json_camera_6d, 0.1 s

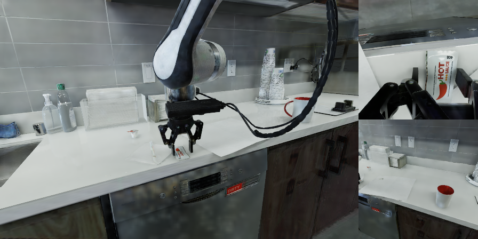R 10 102 563, 5 96 29, -96 13 -24, 55. Camera 270, -4 -96 -28
{"arm": {"position": [0.010, 0.102, 0.563], "rotation": [0.264, 0.266, -0.927, -0.963, 0.126, -0.238], "gripper": 0.055}}

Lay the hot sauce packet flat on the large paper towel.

{"arm": {"position": [0.006, 0.105, 0.564], "rotation": [0.263, 0.259, -0.929, -0.964, 0.117, -0.241], "gripper": 0.053}}
